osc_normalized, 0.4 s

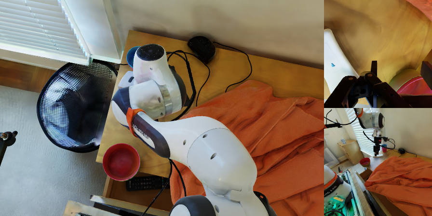R 406 113 89, -35 -9 -93, -75 -57 34, 65. Camera 196 6 1338, 22 7 -97, 30 -95 0

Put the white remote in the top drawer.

[0.202, 0.103, -0.035, 0.196, -0.093, 0.184, -0.47]
